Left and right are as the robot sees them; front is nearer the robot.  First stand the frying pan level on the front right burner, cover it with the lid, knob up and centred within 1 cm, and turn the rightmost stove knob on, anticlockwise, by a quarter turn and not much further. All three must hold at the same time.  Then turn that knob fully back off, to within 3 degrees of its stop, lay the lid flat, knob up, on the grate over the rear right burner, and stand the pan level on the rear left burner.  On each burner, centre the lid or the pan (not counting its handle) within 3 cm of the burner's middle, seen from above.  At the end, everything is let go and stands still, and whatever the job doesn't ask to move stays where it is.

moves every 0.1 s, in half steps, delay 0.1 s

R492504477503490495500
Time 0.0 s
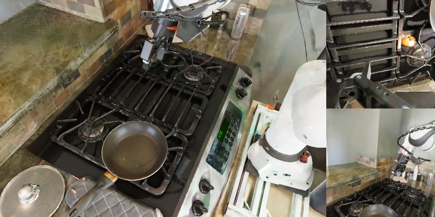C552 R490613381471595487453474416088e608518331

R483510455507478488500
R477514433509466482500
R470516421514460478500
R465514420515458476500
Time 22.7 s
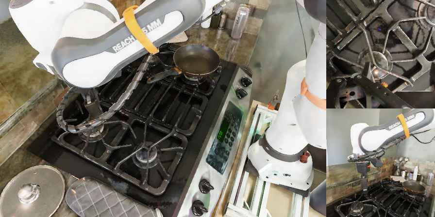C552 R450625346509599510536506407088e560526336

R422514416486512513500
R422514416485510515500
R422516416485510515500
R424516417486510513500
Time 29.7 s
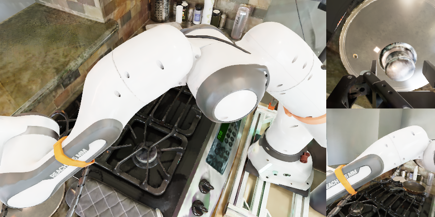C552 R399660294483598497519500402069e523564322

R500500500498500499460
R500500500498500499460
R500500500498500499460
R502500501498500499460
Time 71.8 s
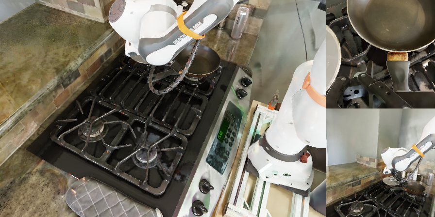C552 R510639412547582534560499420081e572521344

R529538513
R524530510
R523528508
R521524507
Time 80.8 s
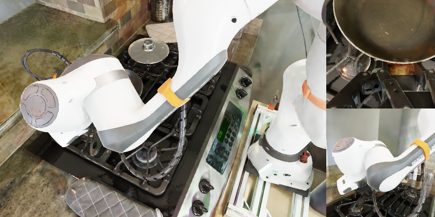C552 R455633345504583556600498496041e559526330

R412524440503472504490
R416534442503472504490
R433534460503480504490
R444546473502484505490
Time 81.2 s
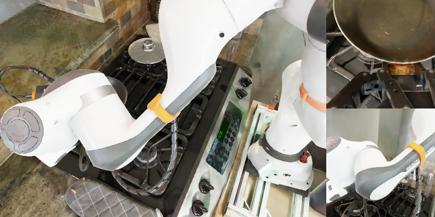C552 R446634336497582557600498508041e553529328

R453550482502486505490
R457552486502488505490
R463544489502490505490
R469540490502492505490
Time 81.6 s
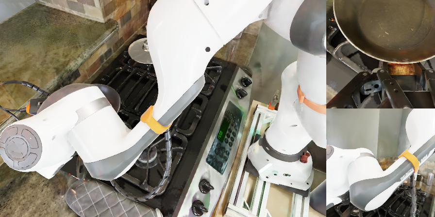C552 R442640333495582557599497513041e549532328

R472536492501494507490
R476532494501494507490
R477530497501496507490
R479530498501496507490
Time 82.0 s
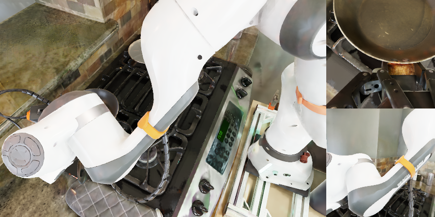C552 R441644332494582556599496515041e546534327

R479530498501498507490
R479530498500498509490
R479526498502498510490
R478520499502498510490
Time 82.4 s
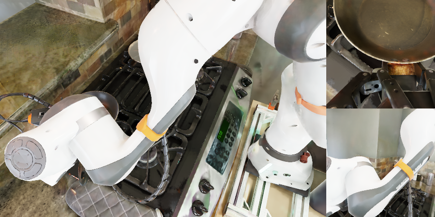C552 R441647331495583556599496516041e545535327

R479514500502498510490
R482512500500498509490
R482512500500498509490
R482512500501498507490
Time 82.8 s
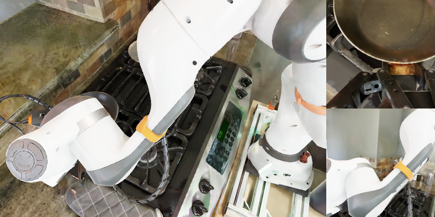C552 R440648331494582556599497516041e544536327

R486512501501500507490
R492510502
R495506502
R500504500
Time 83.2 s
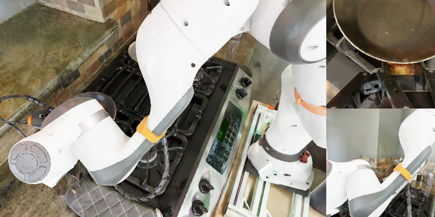C552 R438649332491582557599500516041e544536327

hold
R502502496
R502502496
R502502496500500500540
R502502496500500500540
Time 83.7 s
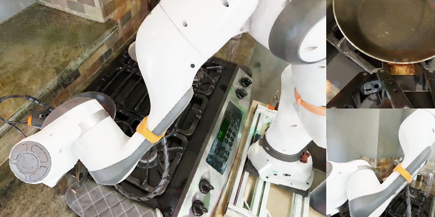C552 R438649332491582557599500516041e544536327

R505482487500500500540
R507464474500500500540
R510444464501500498537
R518430457500502496528
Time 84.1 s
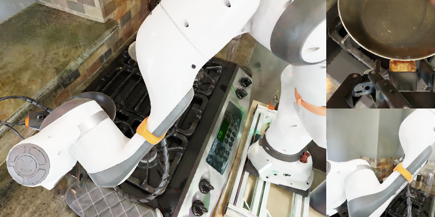C552 R437647329489582557599502517065e544536326

R525424452500502496519
R529422450499502493509
R533424452498502492500
R532428453498502490500
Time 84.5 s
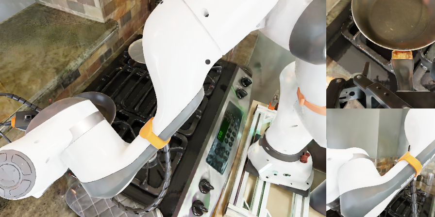C552 R436636322487581557598504517088e547533324

R531430455498502490500
R531430455498500490500
R529452468497500489500
R525472482498500487500
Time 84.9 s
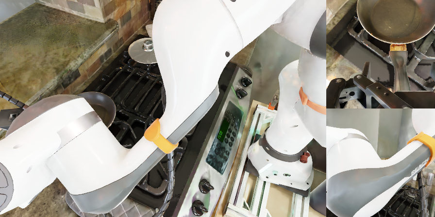C552 R438626315487581557599505516088e551532323

R523490494498500487500
R521500500498500487500
R521504500498500487500
R521504500497500489500
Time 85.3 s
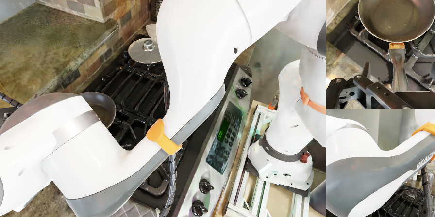C552 R439623314487581557599504517088e552531322

R516502500498500492500
R509500500
R504498500
hold
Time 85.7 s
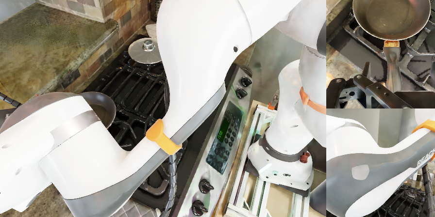C552 R441624314490582557599500517088e552531322

hold
hold
hold
hold
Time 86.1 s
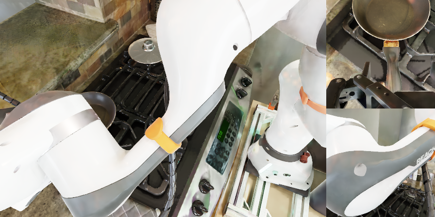C552 R441624314491582556599500517088e552531323

hold
hold
hold
hold
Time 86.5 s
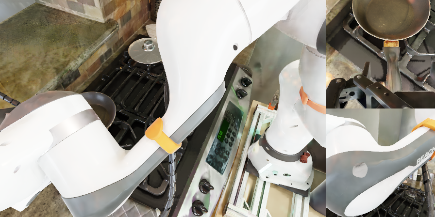C552 R441624314491582556599500517088e552531323

hold
hold
hold
hold
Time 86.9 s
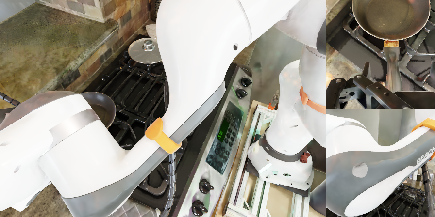C552 R441624314491582556599500517088e552531323

hold
hold
hold
hold
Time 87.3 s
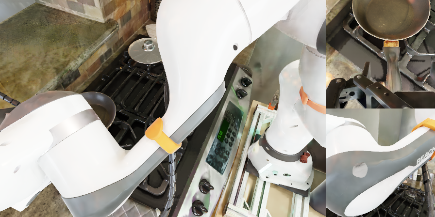C552 R441624314491582556599500517088e552531323

done
